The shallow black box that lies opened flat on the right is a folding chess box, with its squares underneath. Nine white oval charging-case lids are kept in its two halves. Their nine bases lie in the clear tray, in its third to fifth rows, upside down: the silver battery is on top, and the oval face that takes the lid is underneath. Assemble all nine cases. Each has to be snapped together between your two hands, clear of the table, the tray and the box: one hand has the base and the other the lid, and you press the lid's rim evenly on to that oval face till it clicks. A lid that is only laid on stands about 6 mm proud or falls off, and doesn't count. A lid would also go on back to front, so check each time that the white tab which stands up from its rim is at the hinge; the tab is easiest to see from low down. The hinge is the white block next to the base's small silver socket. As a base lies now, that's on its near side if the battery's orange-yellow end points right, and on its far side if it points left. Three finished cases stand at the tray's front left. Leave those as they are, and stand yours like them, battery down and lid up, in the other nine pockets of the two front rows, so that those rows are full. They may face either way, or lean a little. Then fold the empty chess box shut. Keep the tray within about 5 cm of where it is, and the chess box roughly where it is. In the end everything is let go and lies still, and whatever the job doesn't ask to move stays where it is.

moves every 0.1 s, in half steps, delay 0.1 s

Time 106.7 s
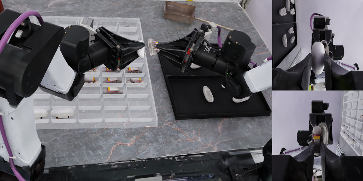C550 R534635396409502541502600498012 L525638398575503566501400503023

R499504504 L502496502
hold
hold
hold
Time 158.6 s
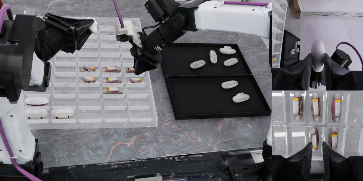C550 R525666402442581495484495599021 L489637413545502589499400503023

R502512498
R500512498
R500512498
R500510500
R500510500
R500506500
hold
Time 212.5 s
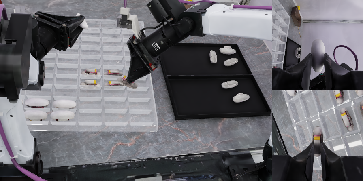C550 R519657384430570483520541589013 L483636415539502592500400502023

R496414536479536551490 L526502485498508500490
R498414538479534551490 L528502484498508500490
R499412541481534551490 L533502481498510500490
R502414539481534551490 L540500476498512500490
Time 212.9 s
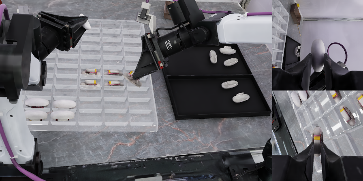C550 R522654386419557488530558576013 L485636415541501591500400502023

R504412538481534549490 L549500472498514500490
R504410538483534550490 L554496469498516500490
R506408540485536550490 L557494465500518500490
R508408541485536548490 L557492465500518500490
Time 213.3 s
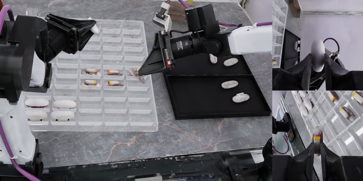C550 R526652388410543497534576555013 L491637412546502589500400502023

R511408541485536548490 L559496464498518500490
R513406544485536548490 L563496463498520500490
R515408544485536548490 L568496460498522500490
R517408543486536546490 L568498460496522499490
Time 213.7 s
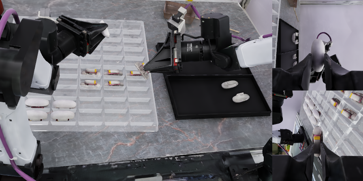C550 R530649390405531508532588535013 L500636409554501584500400501023

R519408543488538546490 L568500460496522499490
R523408546488542545490 L569500458496522499490
R526408549488544545490 L571498458496522499490
R526410549491542543490 L568498460496522499490
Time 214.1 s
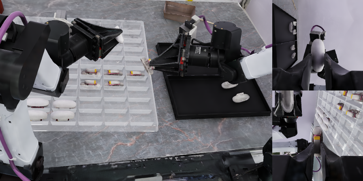C550 R533647391404522518525595517013 L509635405561501579500400501023

R521414545498534536490 L550498470496516501490
R518416541499534534490 L540496476496514499490
R516418538499536534490 L535494481496514499490
R515424534502530529490 L530490484498512500490
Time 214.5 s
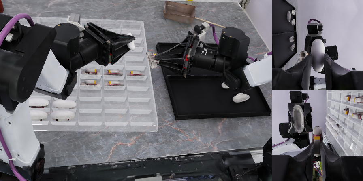C550 R536643394406515531516599499013 L518636401569502573501400502023

R506428528506528528490 L532490484498514500490
R497430522509522524490 L530490486500514500490
R494436517514518521490 L527490487500512500490
R491440512517514518490 L525494487500510500490
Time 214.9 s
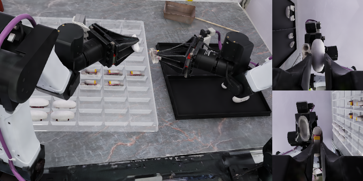C550 R537642395409512539509599490013 L521636399571502570501400502023

R491444512519512516490 L525500489498508500490
R492448510519510514490 L523504491498506500490
R492452510519508514490 L520506492
R494456511519508514490 L518506494
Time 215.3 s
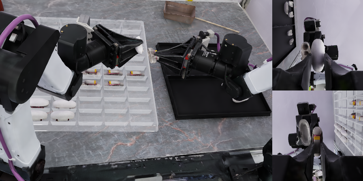C550 R535641395410511541508599490013 L523636398573502568501400502023

R495458513518508512490 L515504495
R495462513516508512490 L513502497
R495464513516508512490 L511502496
R495464513516508512490 L509500498
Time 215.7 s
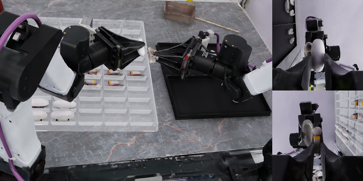C550 R535640394410510542507599491013 L524637397574503568501400503023

R497466514516506512490 L507498495
R499464516514506511490 L507498495
R499462516514506511490 L507498495
R499462516514506509490 L507498495
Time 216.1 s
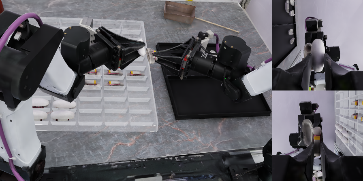C550 R534641394410509542506599491013 L525637397574502568501400503023

R499462516516506510490 L502500498
R499464516514506509490
R499466514514506509490
R497472512511504506490
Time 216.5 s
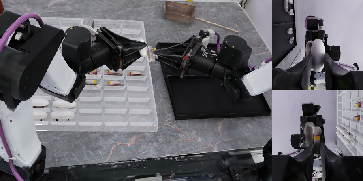C550 R534639395410506543504600494013 L525637397574502567501400502023

R498480508507502506490
R497488505
R497492503
R497496503
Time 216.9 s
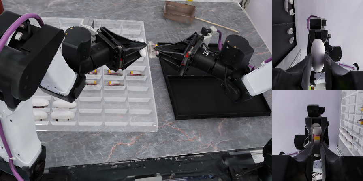C550 R534637396411503545502600498013 L525637397574502567501400502023

R498498502
hold
hold
hold
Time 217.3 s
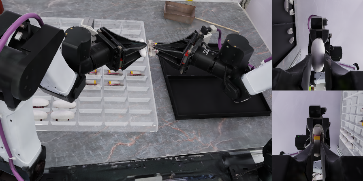C550 R534636396411502545501600498013 L525637397574502567501400502023

hold
R498502498 L502500498
R497502497 L502498498
R495502497 L505498497
R495502497 L507500497
R493502494 L509498496500502500490
R491502492498498498490 L512498492
R490502490 L514498491500504500490
R488502487498496498490 L517498489502506500490
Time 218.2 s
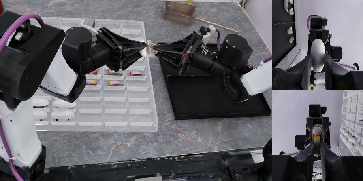C550 R533636395410502544501600498013 L526637397574502567501400503023

R486500481500492498490 L522498484502510500490
R481500473500488498490 L530496476502514500490
R472498457500478500490 L543494462502522500490
R464496441500470500490 L556492449502530498490
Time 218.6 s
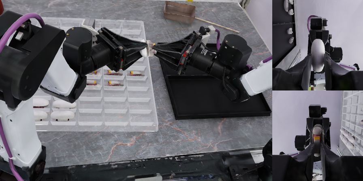C550 R533636395411502545501600498013 L526637397574502567501400502023

R464496441500470500490 L554492450502530498490
R465494443500472500490 L553494452502530500490
R476496460500480500490 L538496465502520500490
R485498474500486500490 L525498479502514500490
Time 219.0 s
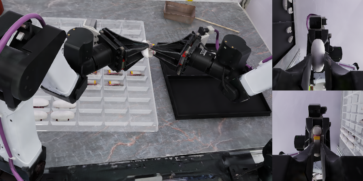C550 R532636395411502545501600498013 L527637396575502566500400503023

R488498479500490498490 L520498484502510500490
R493500486500494498490 L513500488502506502490
R497502493500496498490 L508500493502504502490
R500502498498500498490 L505500497502502502490
R502502502498502498490 L500502502502498502490
R503502503
R505502503 L497502503500496502490
R509504508498504498490 L492502507
R509504508 L493502505
R505504505 L495502505
R505504503
R504502501498500498490 L500502500
R504502501 L500502500500500502490
R504502501
R504502499
R504502501
R504504501
R504502501
R504502501
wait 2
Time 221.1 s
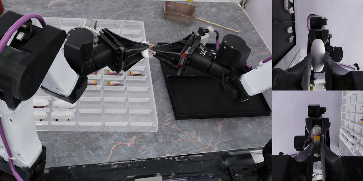C550 R532637395411503545502600497013 L527637396575503567500400504023

L500496500
L500496500
L500496500
L500496500
